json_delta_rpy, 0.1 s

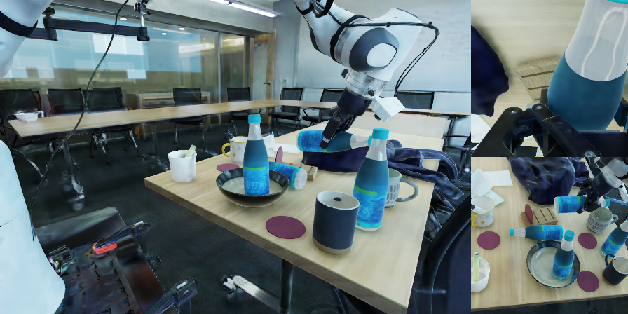R 750 -4 147, 3 42 -91, -99 -12 -9, 66. Camera 91 -380 325, 60 74 -30, 78 -62 0

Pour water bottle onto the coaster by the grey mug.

{"arm": {"position": {"x": 1.8, "y": -3.3, "z": -2.1}, "rotation": {"roll": 1.0, "pitch": -0.7, "yaw": 0.3}, "grip": 0.29}}
